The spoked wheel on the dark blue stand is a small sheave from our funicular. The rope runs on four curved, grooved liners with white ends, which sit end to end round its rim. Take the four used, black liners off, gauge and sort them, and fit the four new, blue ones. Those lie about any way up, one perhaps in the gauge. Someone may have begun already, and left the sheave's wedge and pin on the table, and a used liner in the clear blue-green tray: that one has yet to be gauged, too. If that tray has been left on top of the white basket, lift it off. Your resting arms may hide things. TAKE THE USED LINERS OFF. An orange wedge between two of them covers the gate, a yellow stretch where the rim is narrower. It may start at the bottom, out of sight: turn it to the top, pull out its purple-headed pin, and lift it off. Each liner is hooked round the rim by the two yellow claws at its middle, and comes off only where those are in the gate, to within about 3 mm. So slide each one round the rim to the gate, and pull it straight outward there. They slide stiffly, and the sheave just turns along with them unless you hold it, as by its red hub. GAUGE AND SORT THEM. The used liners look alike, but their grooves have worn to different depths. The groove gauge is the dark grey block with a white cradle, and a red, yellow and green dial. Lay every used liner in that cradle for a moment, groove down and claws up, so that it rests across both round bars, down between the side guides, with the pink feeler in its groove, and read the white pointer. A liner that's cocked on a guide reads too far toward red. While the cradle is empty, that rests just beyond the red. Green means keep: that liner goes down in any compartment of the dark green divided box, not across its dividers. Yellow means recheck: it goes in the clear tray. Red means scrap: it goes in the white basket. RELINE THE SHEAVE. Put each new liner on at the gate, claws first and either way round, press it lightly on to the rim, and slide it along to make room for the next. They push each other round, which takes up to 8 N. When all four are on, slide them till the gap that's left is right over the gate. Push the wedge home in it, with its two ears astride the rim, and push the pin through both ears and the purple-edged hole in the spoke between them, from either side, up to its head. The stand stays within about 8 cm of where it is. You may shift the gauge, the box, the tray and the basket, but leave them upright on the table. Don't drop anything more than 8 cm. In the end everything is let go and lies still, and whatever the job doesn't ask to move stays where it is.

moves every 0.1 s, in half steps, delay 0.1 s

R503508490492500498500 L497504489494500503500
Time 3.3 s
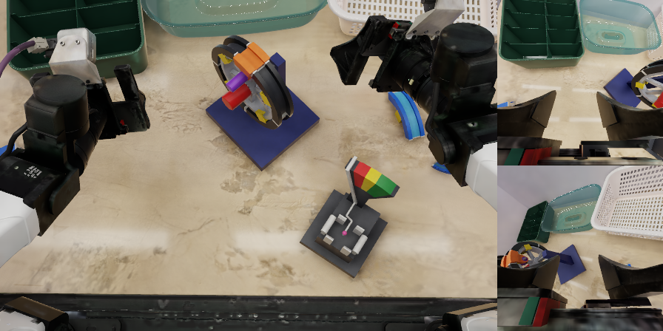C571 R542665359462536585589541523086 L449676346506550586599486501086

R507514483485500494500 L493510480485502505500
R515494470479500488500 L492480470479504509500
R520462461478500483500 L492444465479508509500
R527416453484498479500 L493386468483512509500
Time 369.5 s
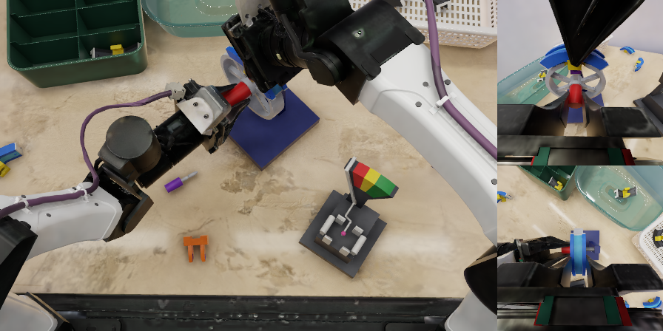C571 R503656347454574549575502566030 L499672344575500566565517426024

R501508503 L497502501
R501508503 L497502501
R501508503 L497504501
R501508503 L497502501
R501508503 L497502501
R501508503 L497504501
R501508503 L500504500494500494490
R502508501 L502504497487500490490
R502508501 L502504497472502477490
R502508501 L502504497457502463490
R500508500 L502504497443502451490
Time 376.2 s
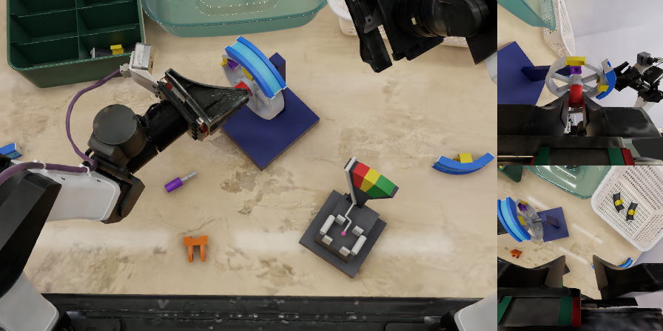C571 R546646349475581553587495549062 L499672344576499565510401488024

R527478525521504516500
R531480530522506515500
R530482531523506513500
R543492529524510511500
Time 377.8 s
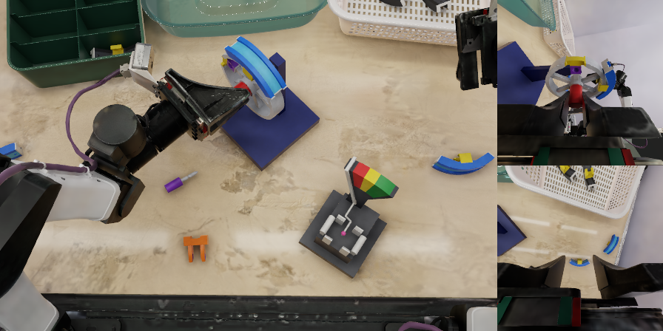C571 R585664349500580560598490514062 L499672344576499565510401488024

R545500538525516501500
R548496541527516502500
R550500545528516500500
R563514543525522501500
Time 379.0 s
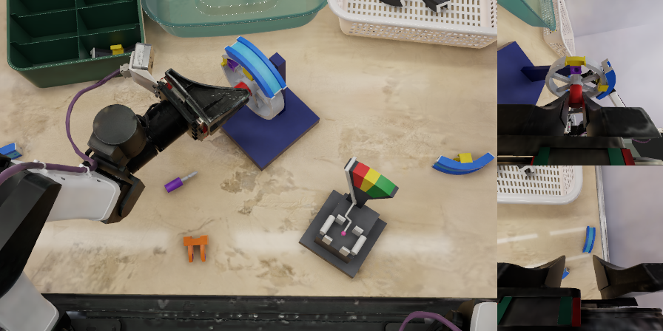C571 R615682349526577559597482482062 L499672344576499565510401488024

R554524538521520500500
R540522535518516501500
R528514535520512502500
R521510535519508504500
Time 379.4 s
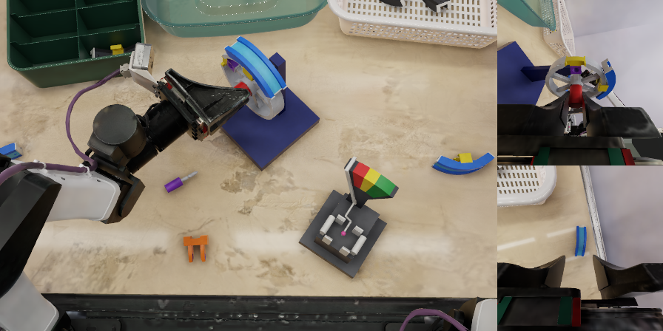C571 R622688349532577556594480473062 L499672344576499565510401488024

R519508534519508504500
R516506532516506505500
R511506532516504505500
R510504531516504505500
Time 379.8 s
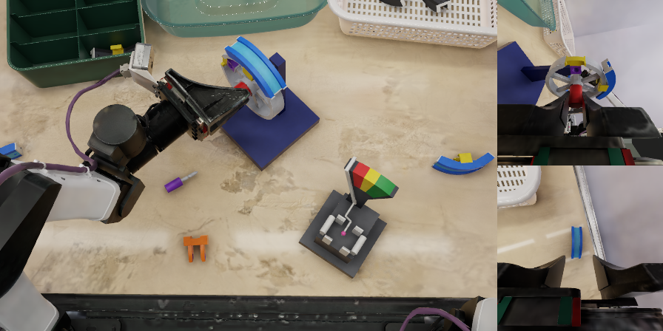C571 R626691349535577554593480469062 L499672344576499565510401488024

R509502533517504503500
R507502532517504503500
R505502531516502505500
R503500532516502505500
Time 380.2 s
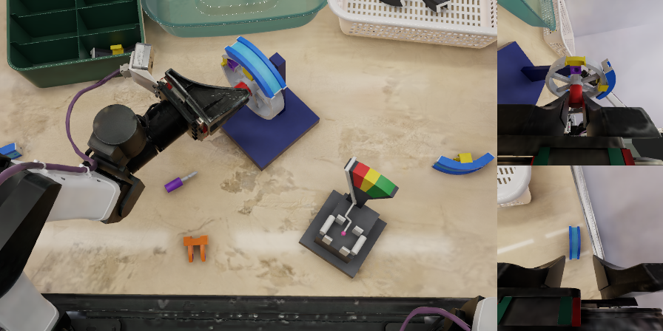C571 R627693348536577553592479468062 L499672344576499565510401488024

R503496532516502505500
R499494534516500505500
R498492536519500504500
R498492536519500504500
R498490536519500504500
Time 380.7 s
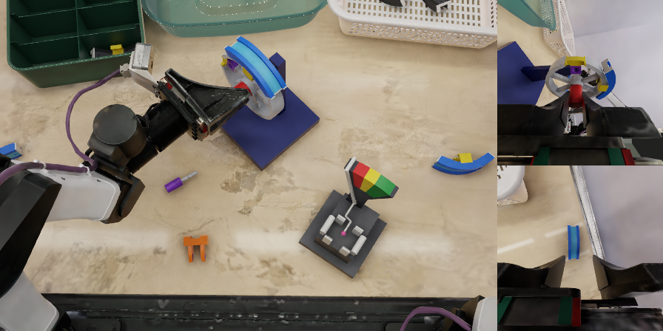C571 R628694348536578552592479467062 L499672344576499565510401488024

R496492530516500505500
R495494525512498503500
R494494518510498503500
R495496513506496501500
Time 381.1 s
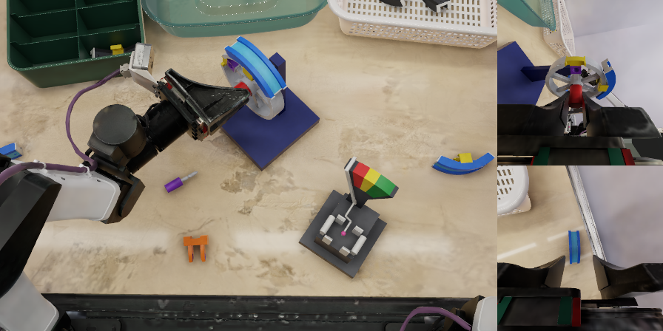C571 R629693351536575555592482464062 L499672344576499565510401488024

R494498506
R496502500
R498502496
R499502497
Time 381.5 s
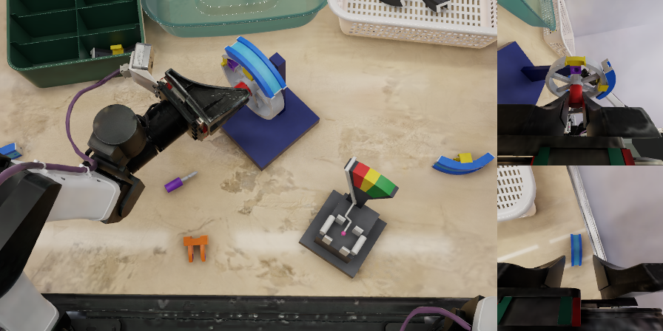C571 R628693352535574558592484465062 L499672344576499565510401488024

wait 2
R501498505502500497500
R502496513504500493500
R504512516507498492500
R507532520509498492500
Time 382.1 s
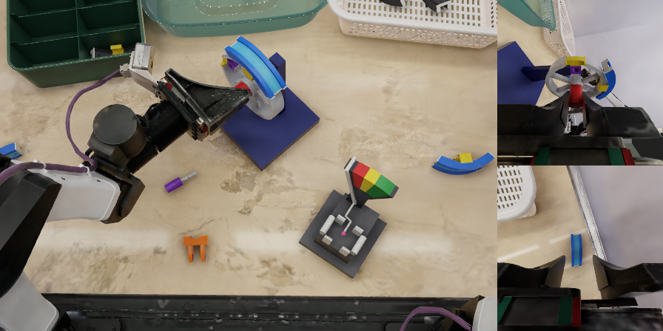C571 R628693353535573559592484465062 L499672344576499565510401488024

R506548513504498493500
R506548510
R508534509500500496500
R507520511
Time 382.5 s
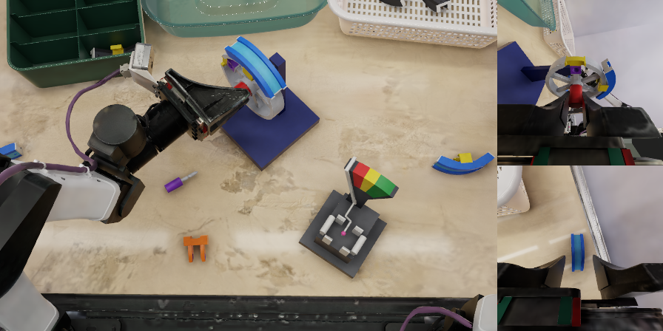C571 R629701353535573559592483465062 L499672344576499565510401488024

R508510509
R506510506
R503514502499500497500
R504516500
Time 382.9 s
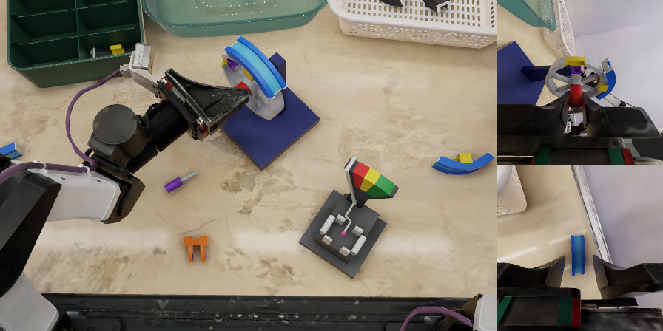C571 R629704354536572559592483465062 L499672344576499565510401488024

R504518498
R504514498
R505510499498500499500
R504506500
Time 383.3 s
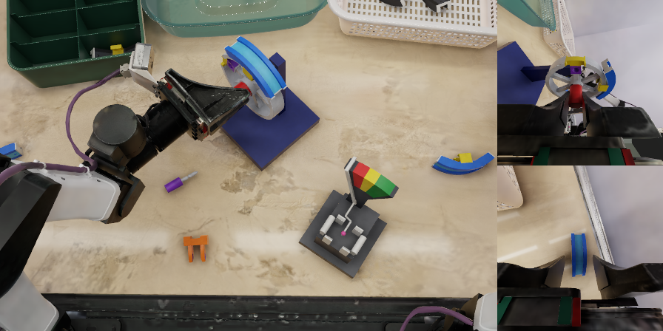C571 R629706353535573558592483465062 L499672344576499565510401488024

R505502503
R502500504
R504498505
R504498505
R504496505
R504496505
R504496505
R504496505
R504496505
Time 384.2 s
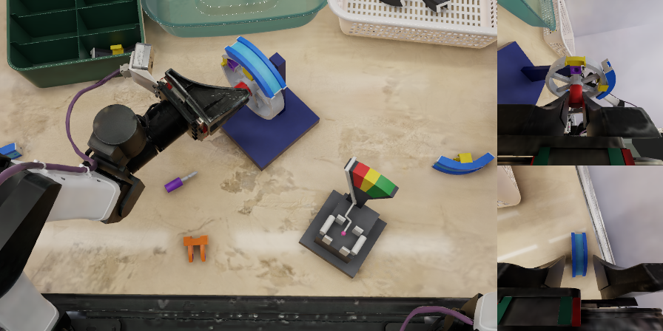C571 R629708353535574558592483465062 L499672344576499565510401488024

R502494504
R502494504
R503494502
R503494502
R503494502501500498460
R501494503501500498460
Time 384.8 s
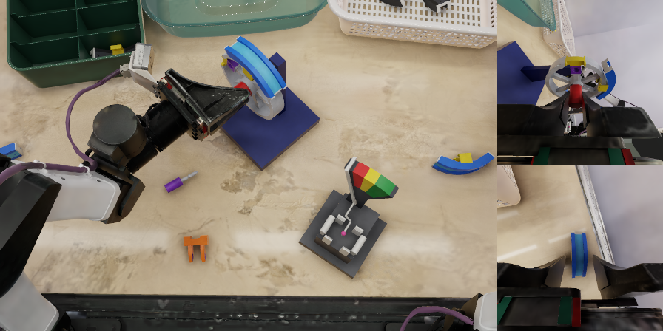C571 R629708353535574558592483466057 L499672344576499565510401488024

R502496504501500498465
R502498501500500500485
R501498498498502499486
R501498498498500499486
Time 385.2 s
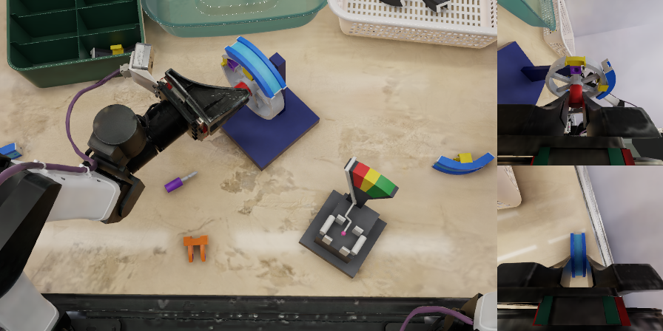C571 R629707354536573558592482466030 L499672344576499565510401488024

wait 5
R499502497
hold
hold
hold
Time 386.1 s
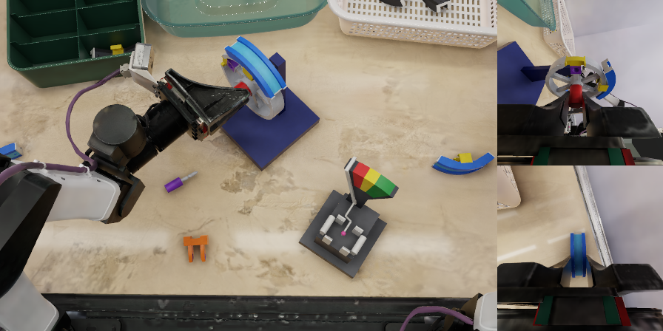C571 R629707353536573558592482466030 L499672344576499565510401488024

R499502495 L499506502505500507490
R498502492496500502490 L499512502513500514490
R494490487494500503490 L498514503524498526490
R490480481490500506490 L497518505536498537490
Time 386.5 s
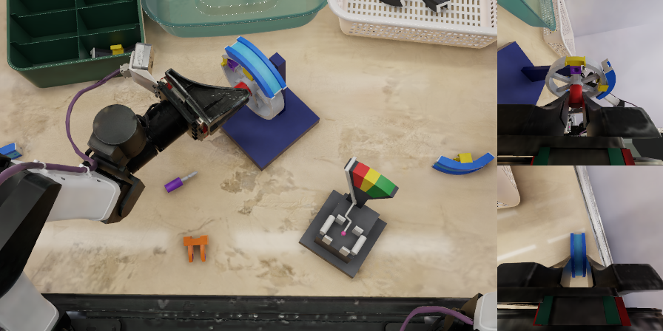C571 R629707353536574557592482466030 L499672344576499565511402486024

R493450489495500504490 L497518505558496559490
R496424495500500500490 L498518503578496577490
R490416501504498500490 L496514507578494577490
R482420503505494499490 L492512509570494571490
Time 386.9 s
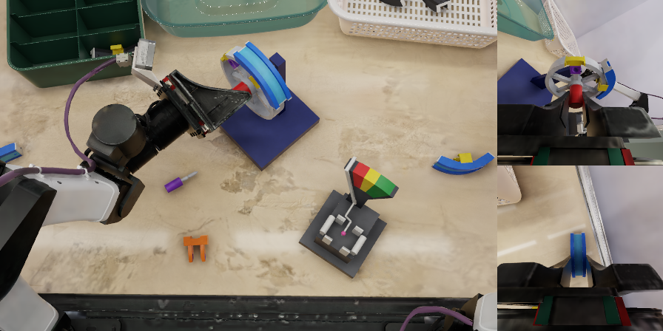C571 R629705352534577554593482467030 L499672344576498565526409467024

R457434494499488502490 L493512508574494575490
R433446484493480508490 L493512508585494584490
R432458486493480508490 L493512508572494572490
R424448491496476507490 L493508508558494559490
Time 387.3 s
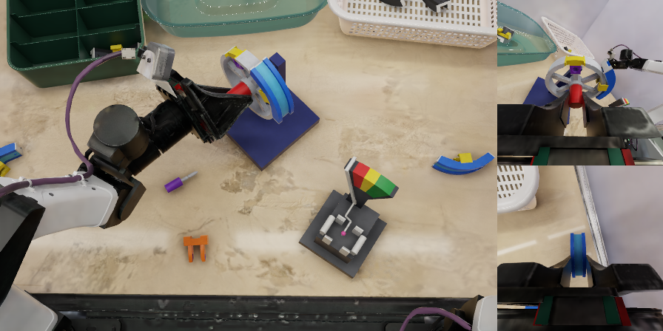C571 R625694352533577555594482470030 L499672344576498565553444436024

R422440494498474508490 L493504508546494545490
R412432496499472509490 L493500508540494539490
R427444499500476507490 L493500508529494530490
R424444495500476507490 L495500504530494529490
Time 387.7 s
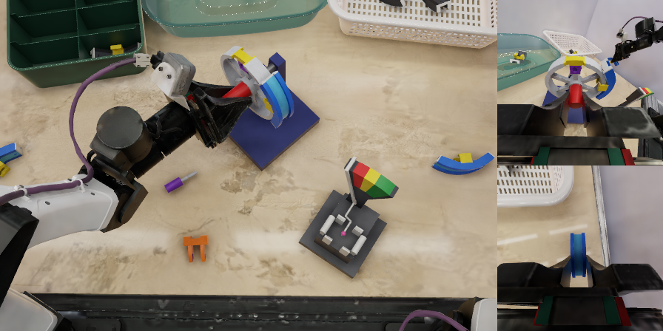C571 R618688351527579555596482478030 L499672344576499564561468427024

R423446493499476509490 L498498503531494527490
R413440491499472509490 L500498500534496529490
R428448493502476508490 L500498500528496523490
R426444492502476508490 L500498500521496519490
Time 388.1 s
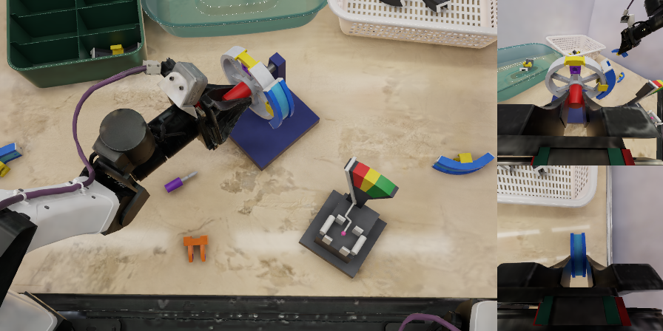C571 R607679351519579558598484489030 L499672344576500565564486425024

R423444493499476509490 L501498498515498513490
R412438493499472509490 L501498498513498510490
R425448494500476507490 L501498498509498508490
R424450488499476509490 L501498498508498507490
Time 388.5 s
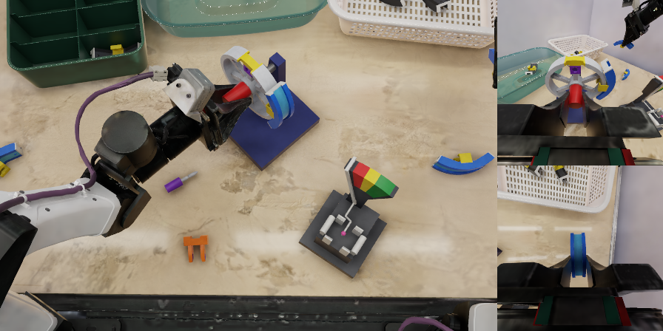C571 R599673352514580559599485498030 L499672345576500565565494424024

R426450485498478508490 L501498498506498506490
R413442487499474509490 L501498498504500505490
R427452490499478509490
R425454486499478509490
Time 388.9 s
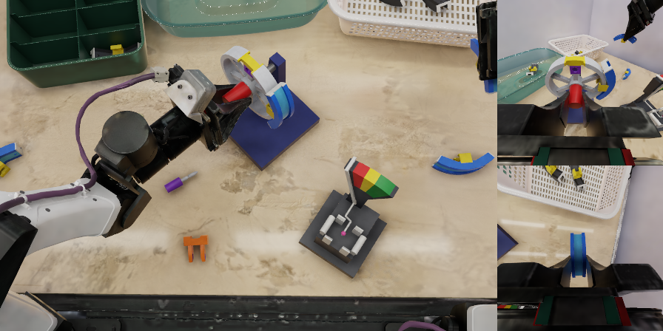C571 R589664352506580560599486509030 L499672345576499565565495424024

R424454484497478510490
R411446486498474511490
R424458488498478511490
R424468488497478510490
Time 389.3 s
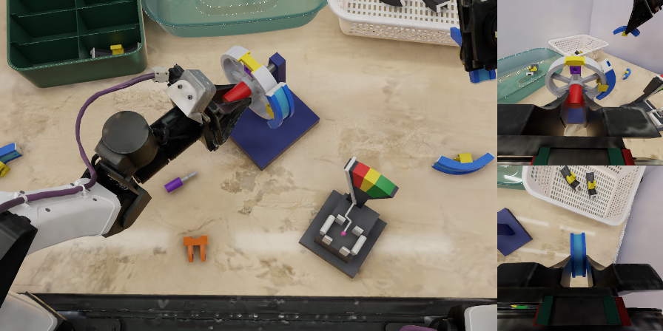C571 R579656352499579561597487518030 L499672345576499565565495424024

R423476485492480509490
R408470488492476509490
R423478493492480509490
R423484490492482509490
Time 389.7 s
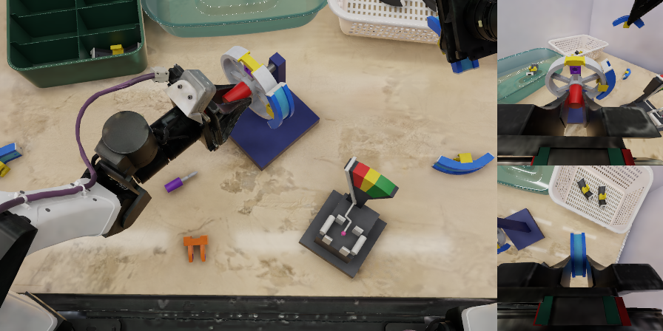C571 R569648352492578562595488528030 L499672345576499565565495424024

R422488487491482508490
R407482490491480508490
R424486491492484509490
R424490491492486509490
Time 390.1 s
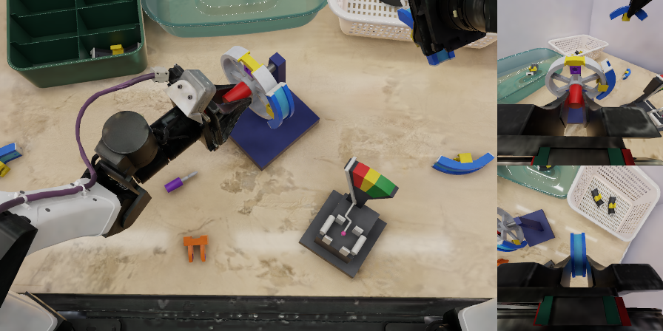C571 R559644352486578560592488536030 L499672345576499565565495424024

R424494488491486508490
R406488492492482509490
R417494491493484508490
R421500489493488508490
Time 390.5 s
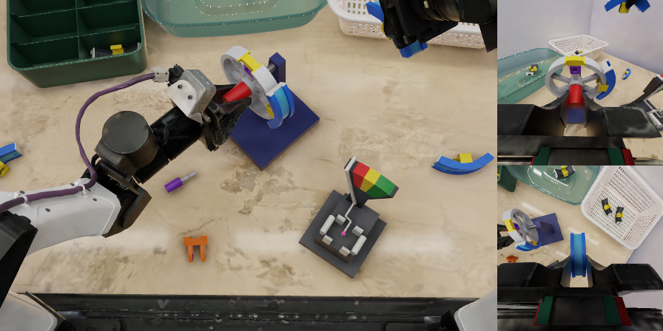C571 R547640353479578559588490545030 L499672345576499565565495424024

R421502489492488507490
R405498493493486508490
R420500495493488508490
R421508493494490506490
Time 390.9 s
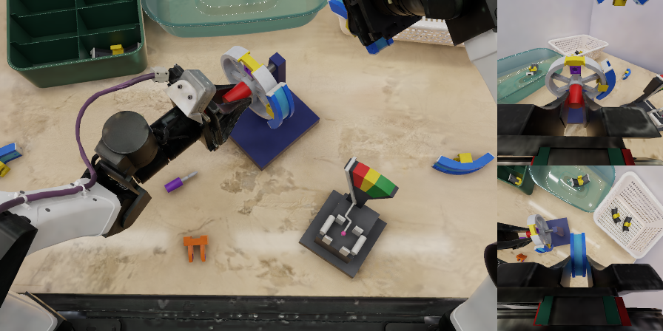C571 R537638352473577557585491552030 L499672345576499565565495424024

R423512493494492506490
R407508497498492508490
R419510497498492508490
R420518498499494506490
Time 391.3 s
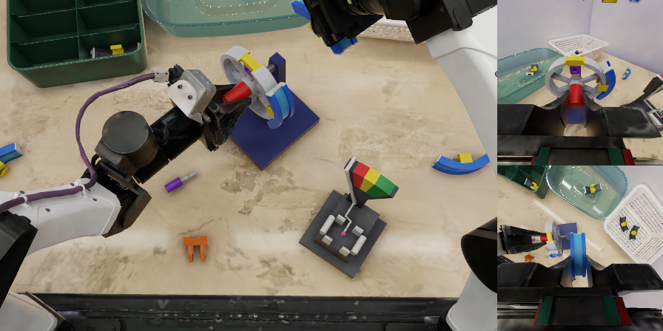C571 R525637352468577555582493557030 L499672345576499565565495424024

R421522501499496506490
R409520505502496508490
R417514508504496509490
R426520508504496509490
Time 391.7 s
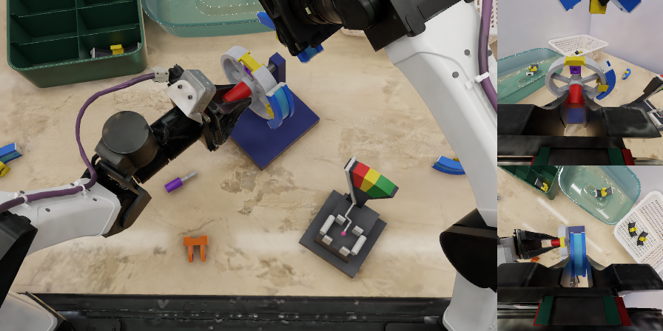C571 R512641351464578552578494562030 L499672345576499565565495424024

R440520507504498509490
R447520508504498509490
R449528505503498506490
R462534501500498504490
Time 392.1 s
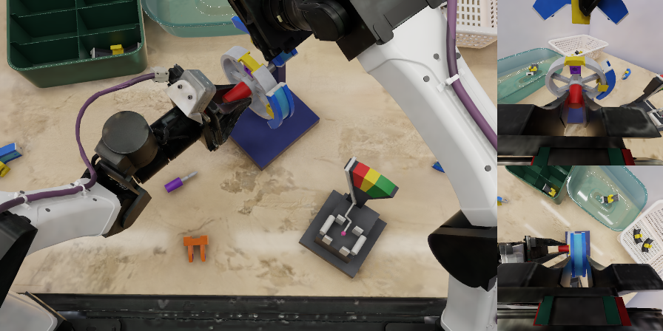C571 R506642351462576553577494564030 L499672345576499565565495424024

R474534501498500503490
R484532500496502502490
R488522497
R489518496498502503490
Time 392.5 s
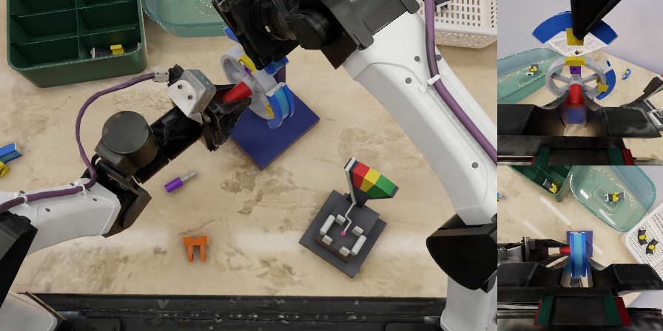C571 R503648350462577551576494565030 L499672345576499565565495424024

R490514494
R490502494
R491502492
R491496492
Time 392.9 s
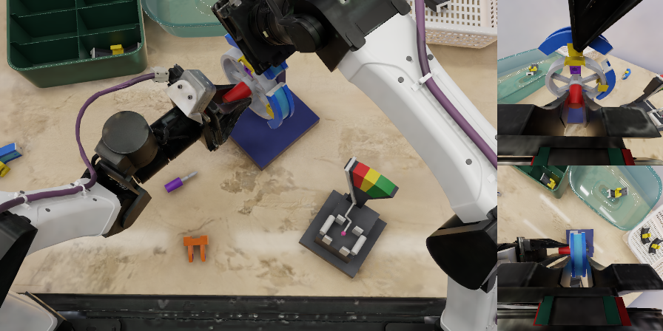C571 R503652350463579549576495565030 L499672345576499565565495424024

R491490492503500506490
R491486492503500506490
R492486493501500505490
R492486493503500506490
R492486493503500506490
R492486493501500505490
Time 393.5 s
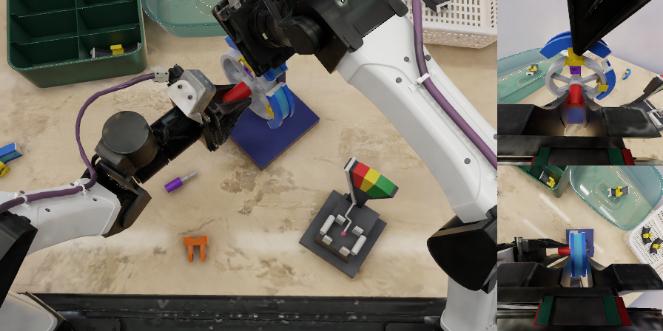C571 R503652350464579549576495565030 L499672345576500565565495424024

R492486493501500505490
R493490496
R497492498
R498496499
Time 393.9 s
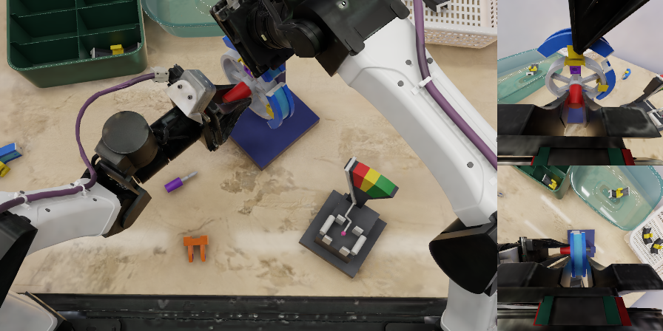C571 R502651350462578550576496565030 L499672345576500565565495424024

hold
hold
R498506499
R500506500
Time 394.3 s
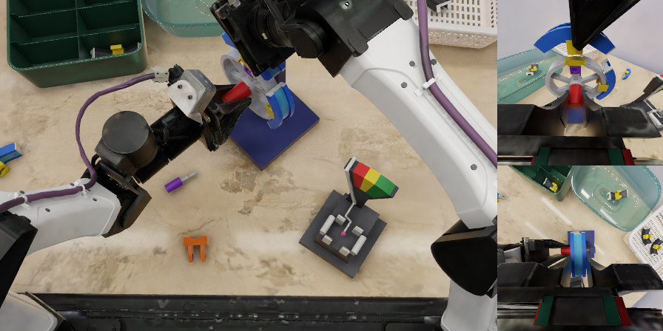C571 R502650350462577551576496564030 L499672345576500565565495424024

R500506500
R500506500
R500506500
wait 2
R498506499
R495508497499500502490
R493510496496500502490
R490508497
R490500497
R490498497
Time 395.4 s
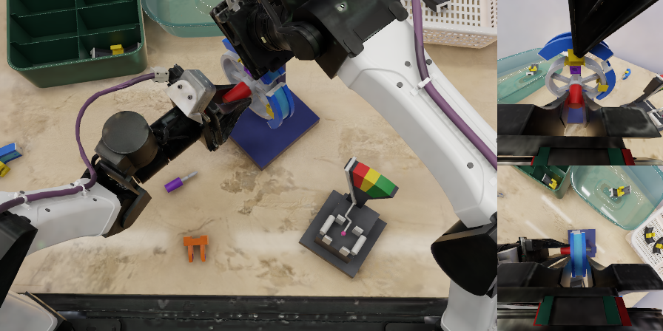C571 R502652349462578549577497564030 L499672345576500565565495424024

R492500498
R493498496
R495498497
R495498497
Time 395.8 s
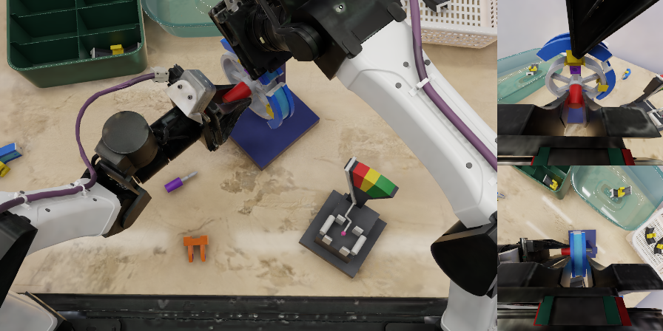C571 R501653349462578549577497564030 L499672345576500565565495424024

R497498498
R497498498
hold
hold
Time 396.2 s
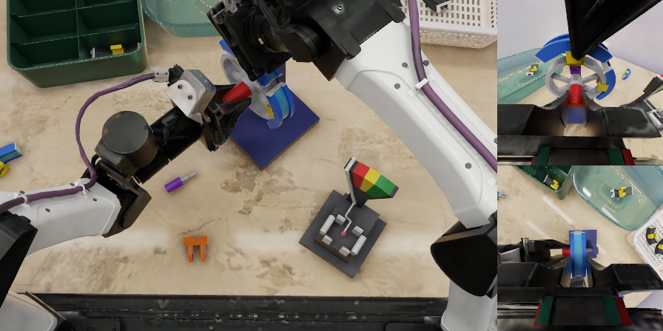C571 R501653349461578549576497564030 L499672345576500565565495424024

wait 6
R500496504
R498496508503500502490
R502500508
R505506507
R509508505
R512508503
R512510503500502496490
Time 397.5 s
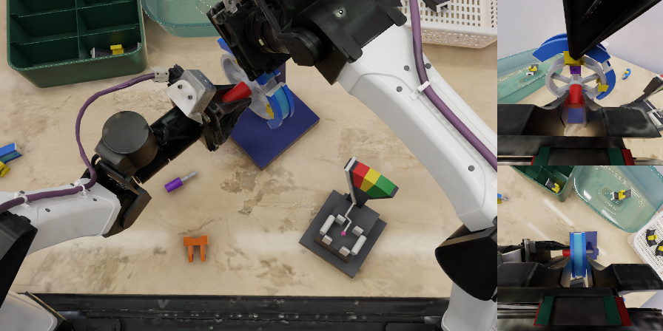C571 R500652349460577550576498565030 L499672345576500565565495424024

R512510503
R512510503
R512510503
R512510503
R512510503
R511510502
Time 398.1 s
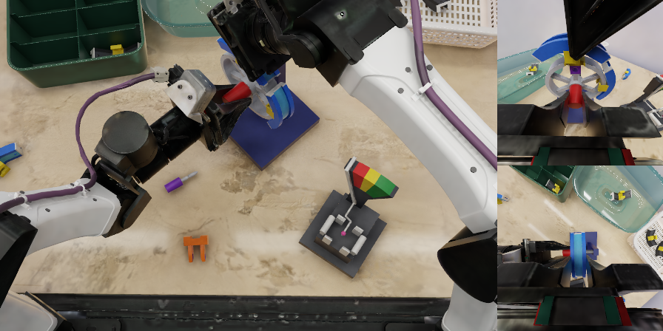C571 R500652349459576551576498565030 L499672345576500565565495424024

R511510502
R511510502
R509510501
R507510500
R507510500
R507508500
R507508500
R505508499
R504508498
R504508498
R504508498
R505508499
R505508499
R505508499
R504508498
R504508498
R504508498
R506506497496500495490
R509506496496500495490
R498492503
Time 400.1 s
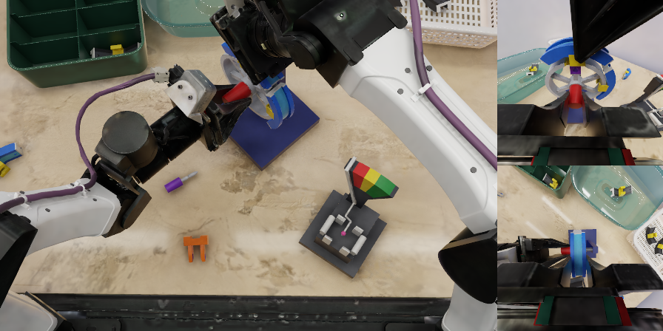C571 R502654348462578550576496564030 L499672345576500565565496424024

R495486504
R493484505
R493484505
R493484505
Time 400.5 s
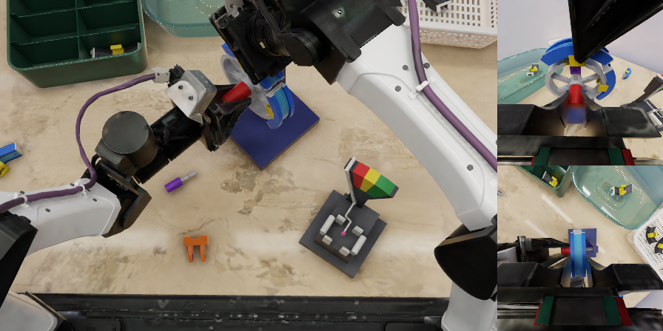C571 R502654348462579549576496565030 L499672345576500565565496424024

R494484506504498505490
R493484505504498505490
R493484505504498505490
R493484505504498505490
R494484506504500505490
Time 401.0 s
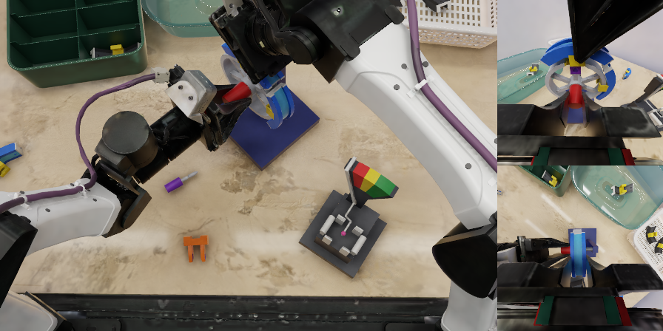C571 R502654348463579548576496565030 L499672345576500565565496424024

R494484506504500505490
R494484506504500505490
R495486504504500505490
R495490504
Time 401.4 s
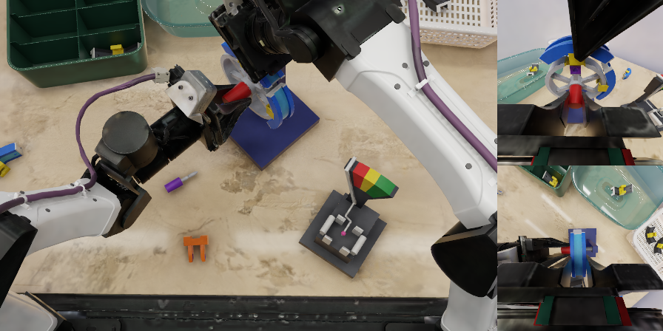C571 R502653348463579548576496565030 L499672345576500565565496424024

R494494506
R494494506
R494494506
R494494506
R494494506
R495494504
R495494504
R495494504
R496496502
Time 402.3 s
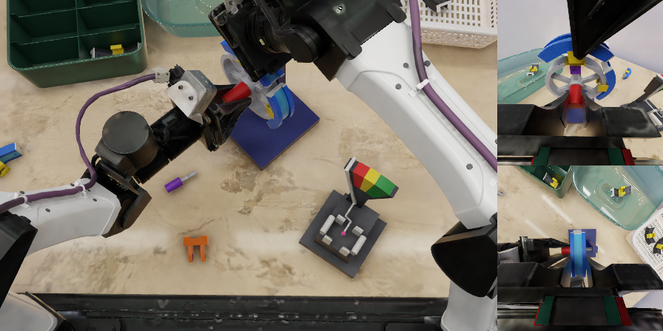C571 R501653349462579549576496565030 L499672345576500565565496424024

hold
R502502497
R503502495
R503502495
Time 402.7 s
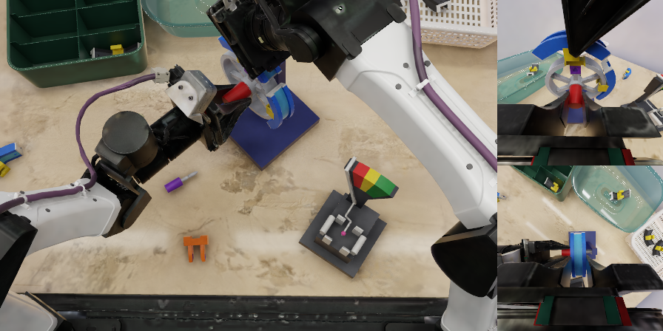C571 R501652350461577550576496565030 L499672345576500565565496424024

R503502495
R503502495
R503502495
R502502497
R502502497
R502500497
R502500497
R500500496499500502490
R499500495498500503490
R499500495
R499496497
R498494499
R497494501
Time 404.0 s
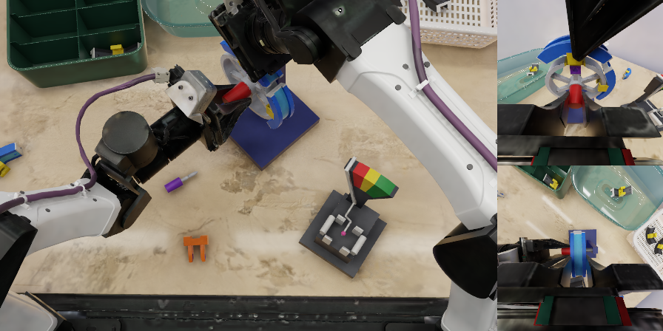C571 R501653349462578549576497564030 L499672345576500565565496424024

R496492502
R496492502
R496494502
R496494502
R496496502
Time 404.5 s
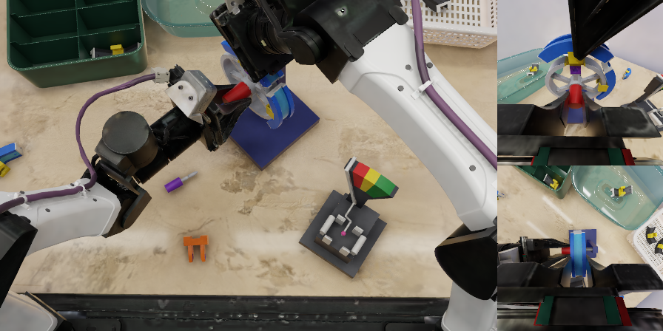C571 R502653349461578549576497564030 L499672345576500565565496424024

R496498502
hold
hold
hold
